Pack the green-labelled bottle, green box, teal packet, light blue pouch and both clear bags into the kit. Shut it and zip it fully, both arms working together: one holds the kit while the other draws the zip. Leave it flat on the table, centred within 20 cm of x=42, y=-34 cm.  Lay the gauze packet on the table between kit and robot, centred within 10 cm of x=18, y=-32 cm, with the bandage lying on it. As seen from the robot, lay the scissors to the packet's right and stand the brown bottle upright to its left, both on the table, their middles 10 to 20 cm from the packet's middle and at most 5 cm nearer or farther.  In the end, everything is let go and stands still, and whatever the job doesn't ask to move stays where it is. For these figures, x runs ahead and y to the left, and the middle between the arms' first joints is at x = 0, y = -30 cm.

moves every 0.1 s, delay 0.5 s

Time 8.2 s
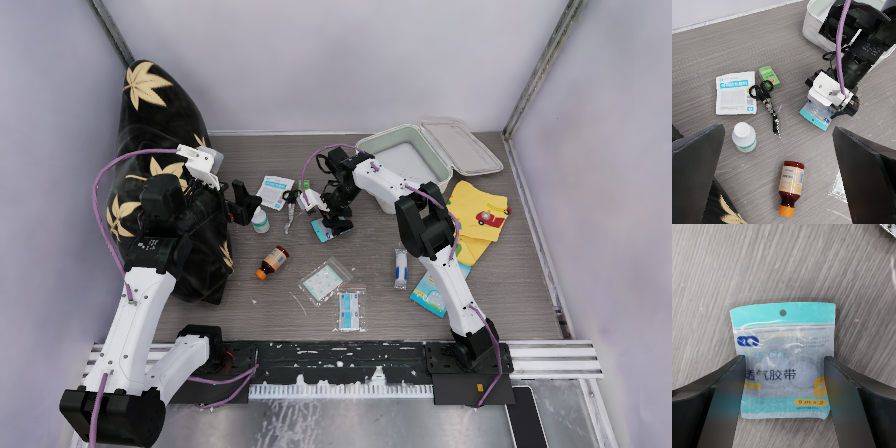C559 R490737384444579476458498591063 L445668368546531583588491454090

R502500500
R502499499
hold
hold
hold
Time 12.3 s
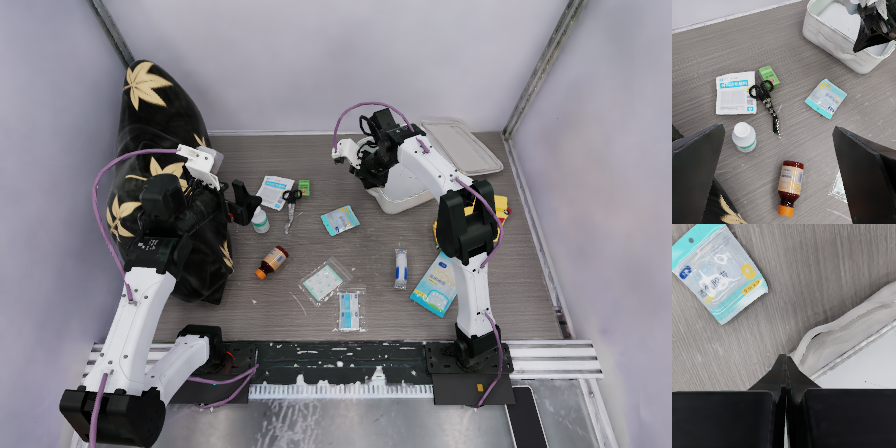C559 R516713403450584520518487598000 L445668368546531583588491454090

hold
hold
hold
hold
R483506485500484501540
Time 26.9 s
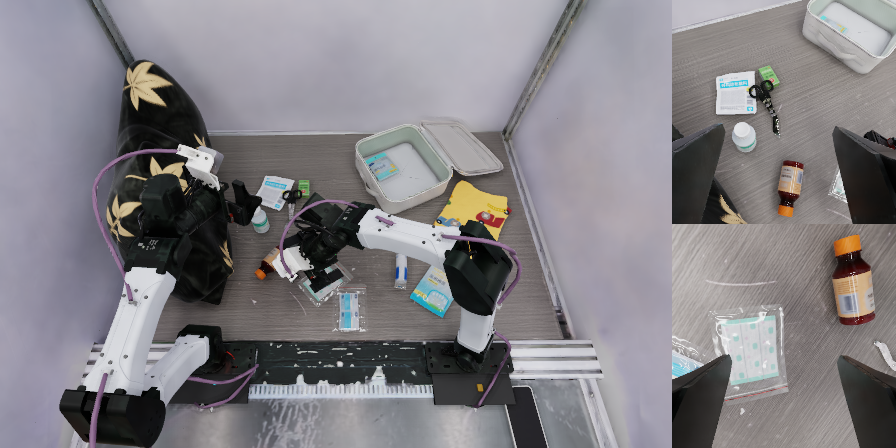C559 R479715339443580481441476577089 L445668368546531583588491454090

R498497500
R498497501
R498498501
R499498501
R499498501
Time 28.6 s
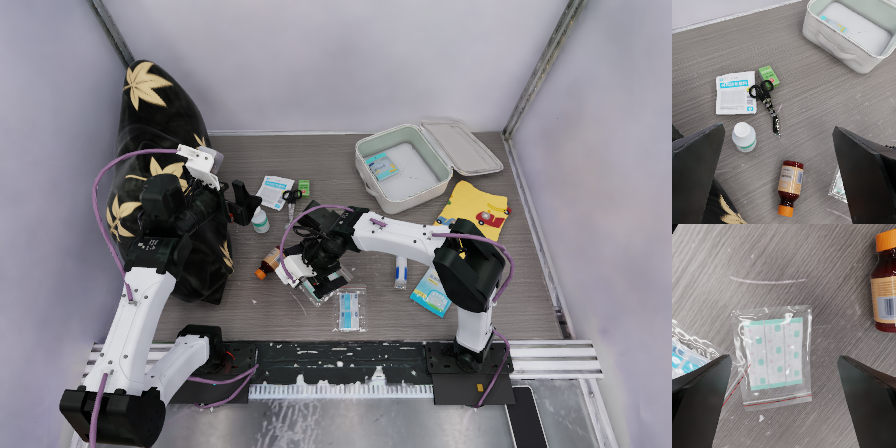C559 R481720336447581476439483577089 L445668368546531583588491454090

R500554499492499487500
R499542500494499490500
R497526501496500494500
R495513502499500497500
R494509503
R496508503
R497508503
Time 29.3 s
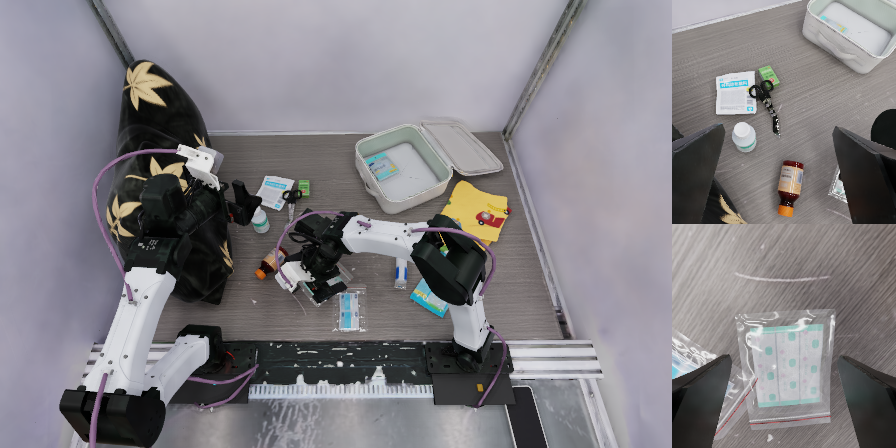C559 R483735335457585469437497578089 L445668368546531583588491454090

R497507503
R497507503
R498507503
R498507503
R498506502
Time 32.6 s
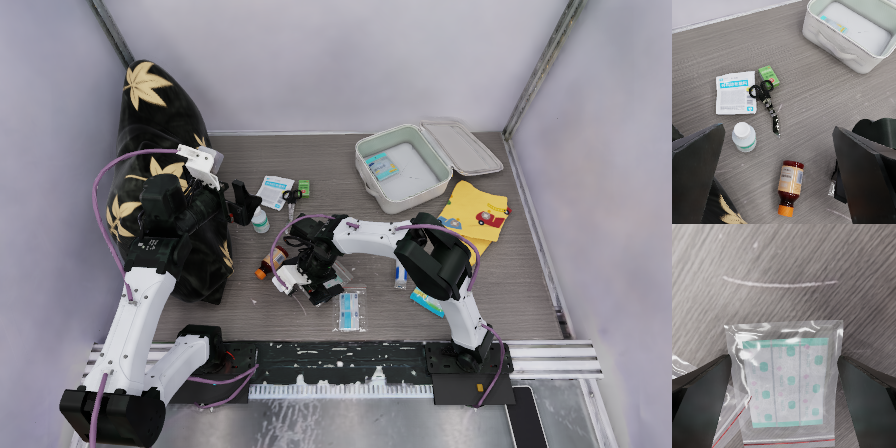C559 R481737336459586469437498578078 L445668368546531583588491454090

R499497500
R500497500
R499497500
R499497500
R499497500
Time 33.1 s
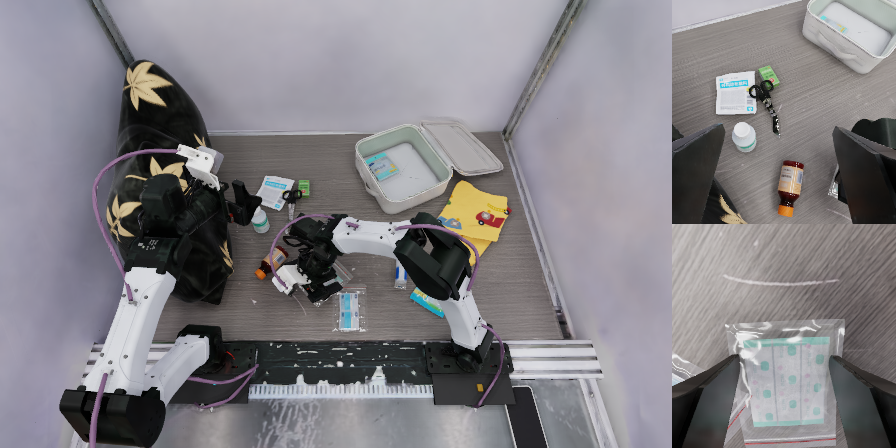C559 R481737336460586469437499578074 L445668368546531583588491454090

R499497500
R498498499
R498498499
R498498499
R498498500
R498498500
R498498500
R498498500
R498498500
R499498500
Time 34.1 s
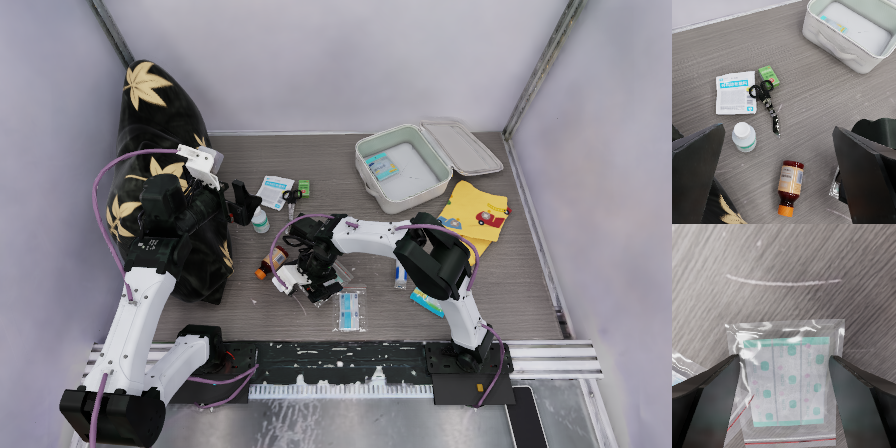C559 R482737335460586468437500578074 L445668368546531583588491454090

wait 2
R499474500504500506490
R499450501508500511490
R499422502512500518490
R500403503516501523490
R512415524514509520490
R525437543511516514490
R536469567504529507490
R541489579499539503490
R538492578496545504490
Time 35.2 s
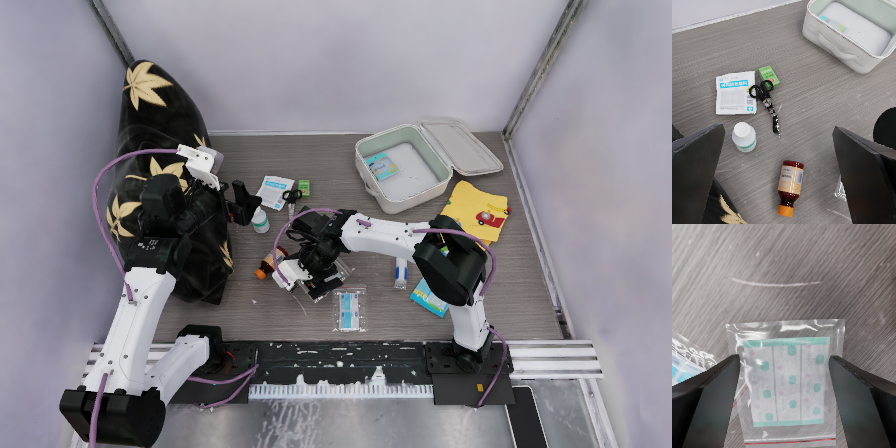C559 R480719336447581475438483577074 L445668368546531583588491454090

R535489578496549506490
R533486579496551508490
R532484581496552510490
R532482586497553513490
R533483589497554515490
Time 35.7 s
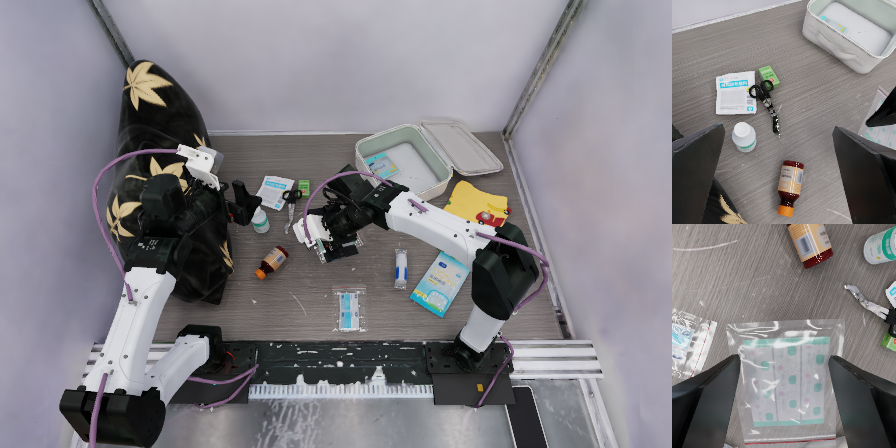C559 R493702358433574500469471591074 L445668368546531583588491454090

R536484590497554517490
R536483591498553519490
R537480592500552522490
R538479593502552524490
R540478594505547523490
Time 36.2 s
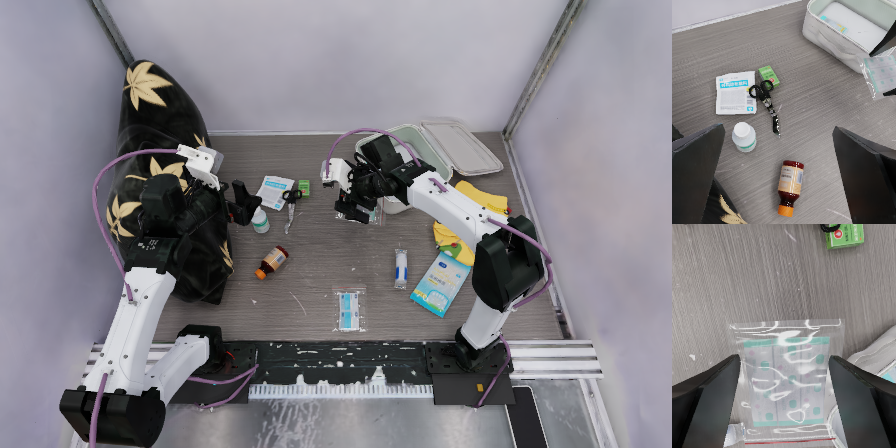C559 R506698385436569534528479594074 L445668368546531583588491454090

R541477596507542522490
R538496588506532515490
R535517578504524509490
R522550549497516502490
R511574527491511498490
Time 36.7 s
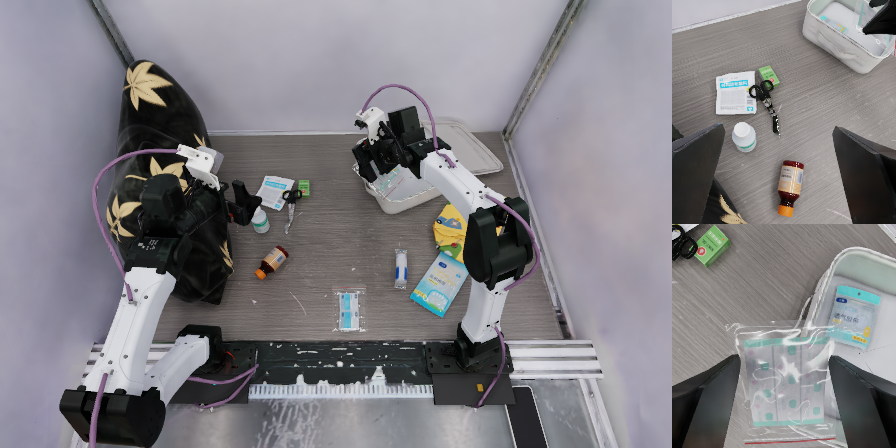C559 R521695415452560564578497562074 L445668368546531583588491454090

R501571511490507497490
R499558509493505497490
R499536508497505498490
R499520509500505498490
R499506510503504499490
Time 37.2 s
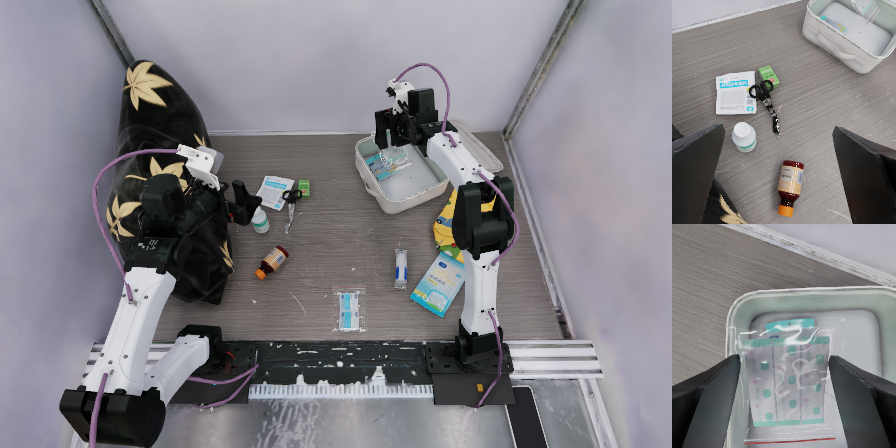C559 R533706439464558573592507539074 L445668368546531583588491454090

R499501510504504499490
R499499510505504499490
R499499510505504499490
R499499510505504499490
R499500510504504499490
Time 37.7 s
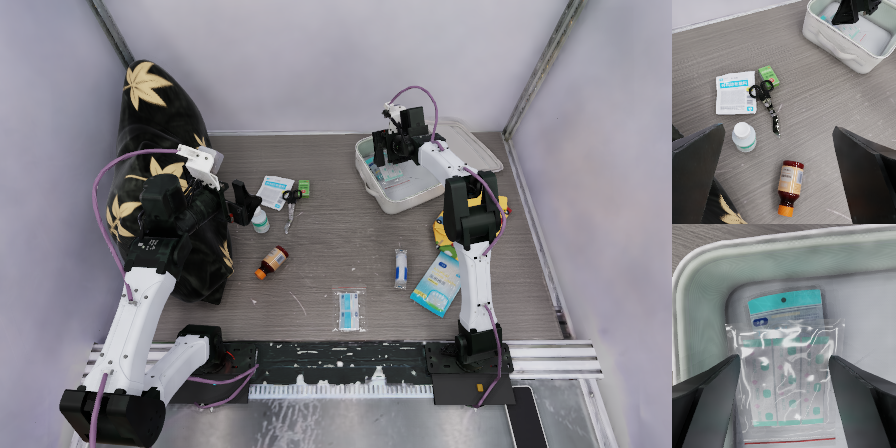C559 R533723438466567566592510538074 L445668368546531583588491454090

R499501508503504499490
R499503505502503499490
R500502504
R501500502
hold
hold
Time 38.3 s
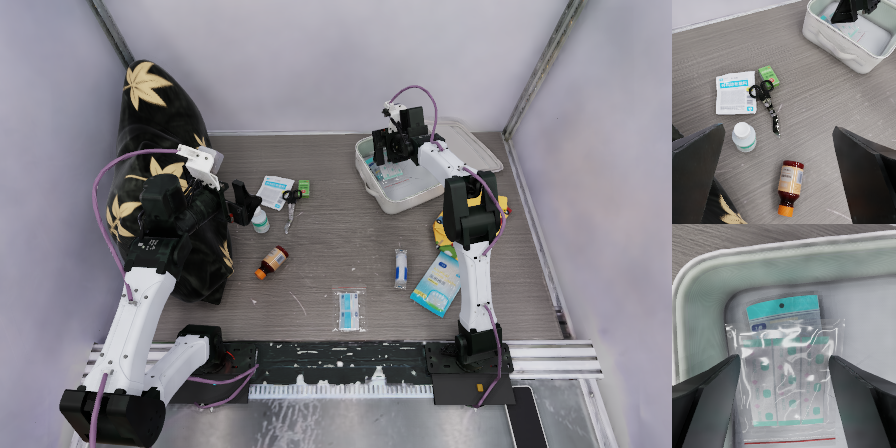C559 R532722440467565568593509536074 L445668368546531583588491454090

hold
hold
R501501499499500500514
R500501499499500500513
R501481499503500501512 L517513528492494501460
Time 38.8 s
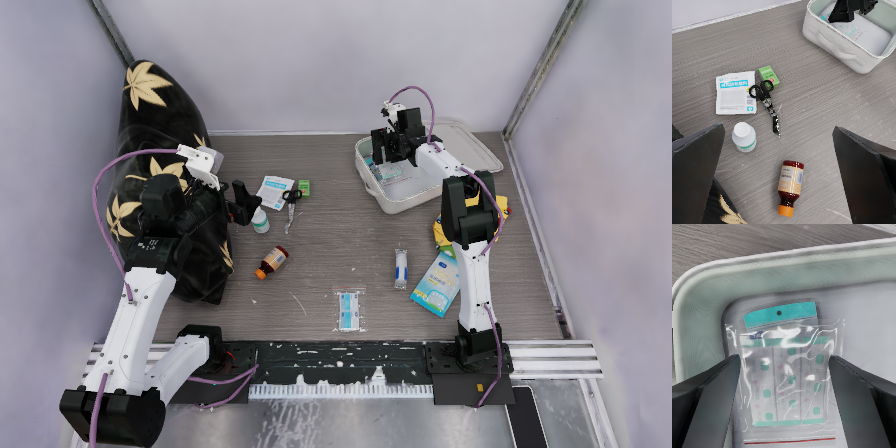C559 R532722441469564570594507534074 L445668368546531583588491454090

R501461498507500501500 L533526557484488502460
R505438484507504503500 L544539577482476503467
R509415469506507504500 L537548585484463505494
R517419445500516505500 L515561561488461509500
R523435427493523506500 L500557542493466511500
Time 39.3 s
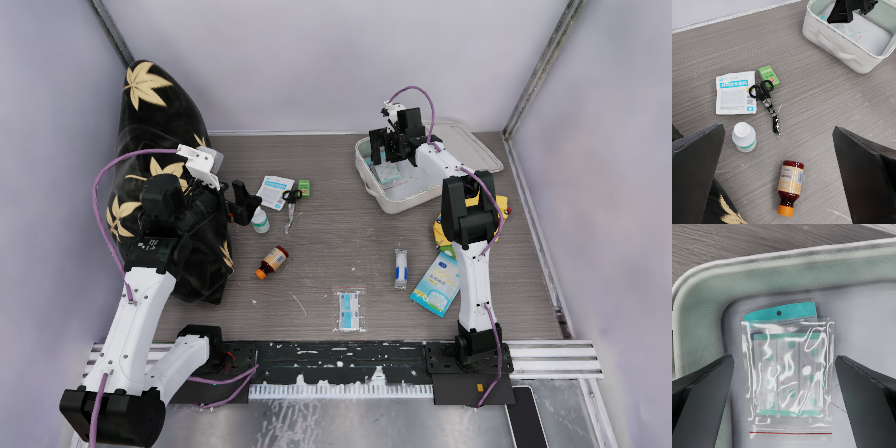C559 R532722441469564570594507534086 L446669369546531583589491455079

R527473412484530506500 L489561526492475510500
R528506408477534505500 L486571517488483511500
R530524407475537502500 L490558510489490508500
R532526406475539500500 L493543506492494506500
R533519406479539497500 L496517505498495503500
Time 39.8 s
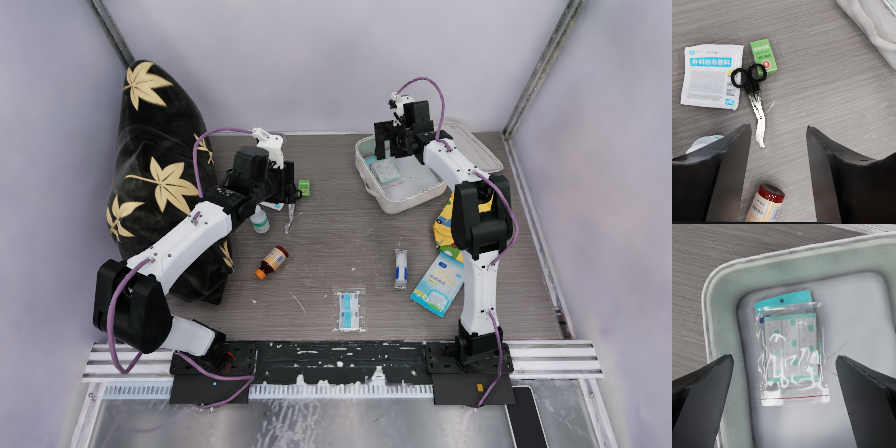C559 R536703430474561575596511524086 L465697390522561576597493478047

R535511407483539495500 L497501505502496501500
R536510407487537492500 L498495505503496500500
R538512406489536489500 L497495505503496500500
R539515405491532486500 L498495504502497500500
R540515405493528483500 L497495504502497500500
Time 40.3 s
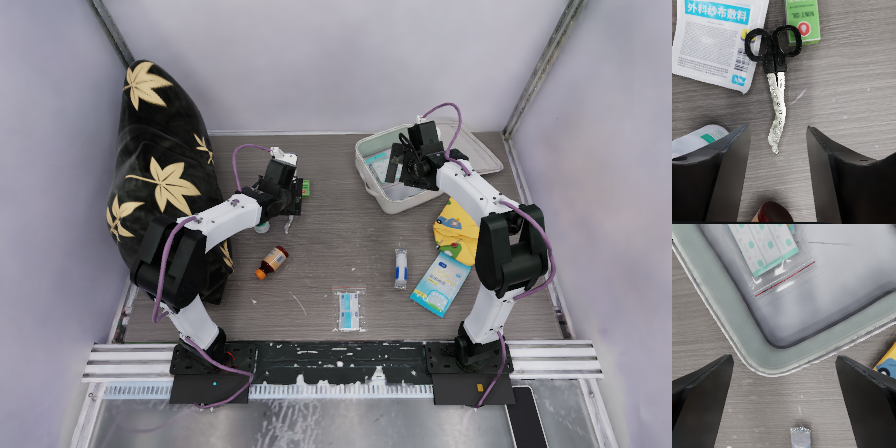C559 R545708394502581559596514477086 L461721392504575566599503489047

R541514406498519485500 L498496504502497500500
R541512408502512487500 L499496503
R537508428505506492500 L500496503
R530503449506503495500 L500497502
R523502473504503495500 L501497502
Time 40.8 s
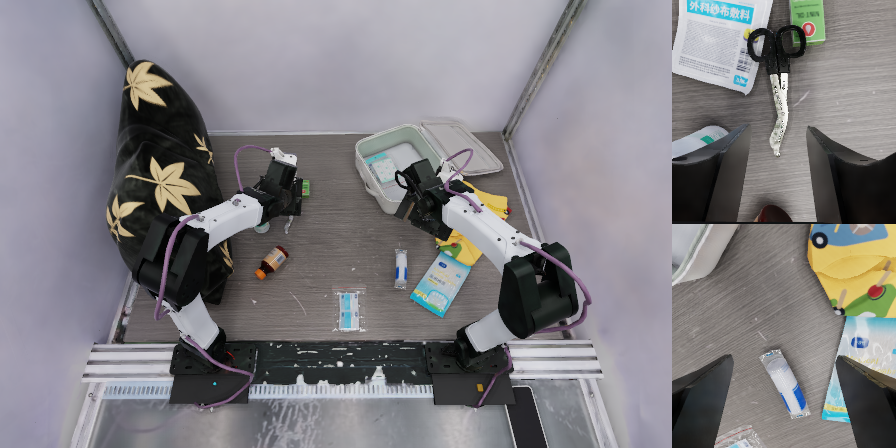C559 R553713365526586545585502447086 L461721393503574567600504491047

R517504483500502494500 L501497502
R515505489498502493500 L501497501
R514504491497502493500
R514504491497501493500
R513504491497501493500
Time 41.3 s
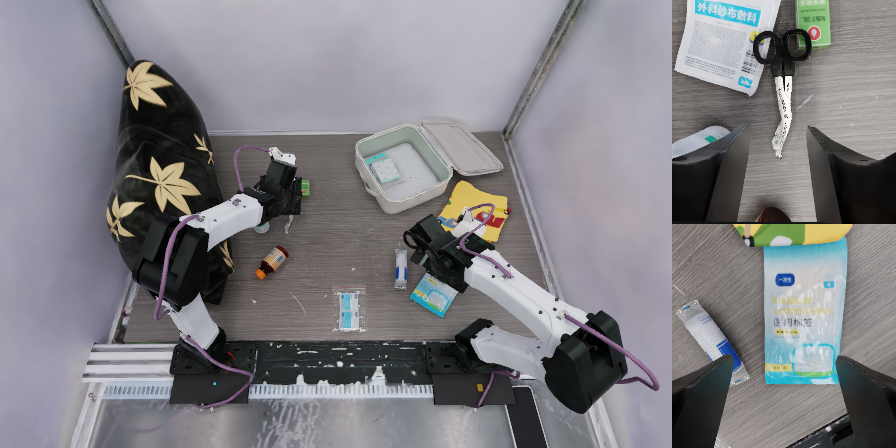C559 R561715341531581550581505441086 L460720394502573568600504493047

R512504491497501493500
R509502494498501495500
R505500497499500497500
R502500499
hold
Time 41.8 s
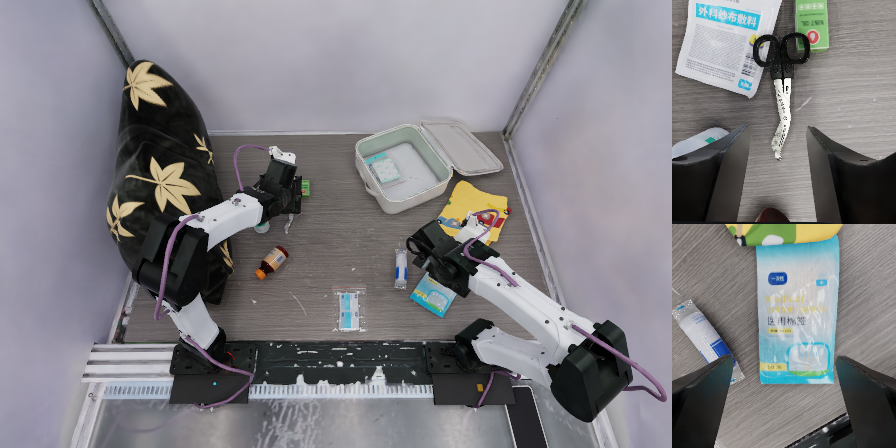C559 R562716340533581549580503440086 L460720394502573568600504493047

hold
hold
R499514504506499504500 L502516504496500501500
R498529508512499508500 L505533508492499502500
R497535510515499510500 L505546508489499503500
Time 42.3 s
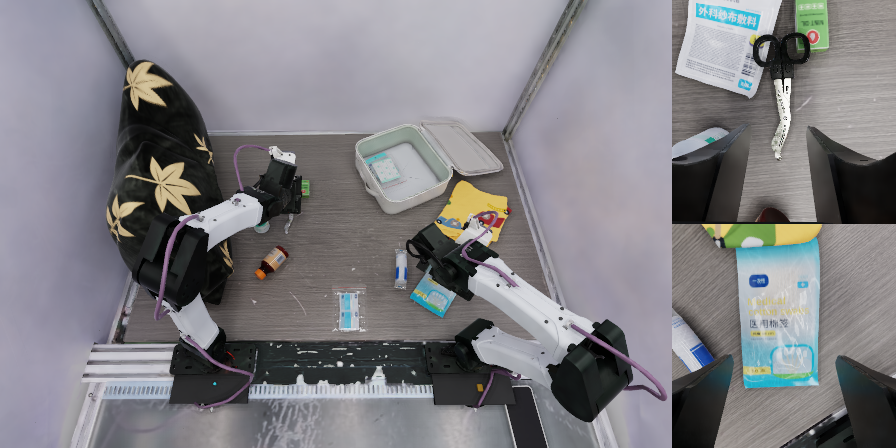C559 R565717338538580547580498440086 L460720394502573568600504493047

R493528517517499511500 L504556504487499505500
R489515522514499510500 L500547497489500504500
R488508521511499508500 L501532498492500503500
R489502517506499505500 L500518499496500501500
R490502513502499502500 L501512500497500500500
R493503509498499500500 L500510498
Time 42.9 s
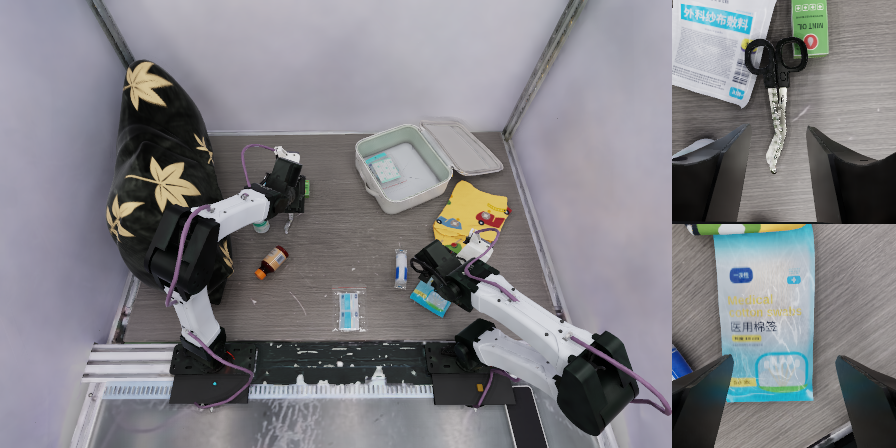C559 R567728336534578553580505440086 L462729397499578563600506494047

R494503508497499499500 L500510498
R494500510498499500500 L501510498
R492497511499499500500 L501510498
R491495513499499501500 L501510498
R490495514499499501500 L501508498
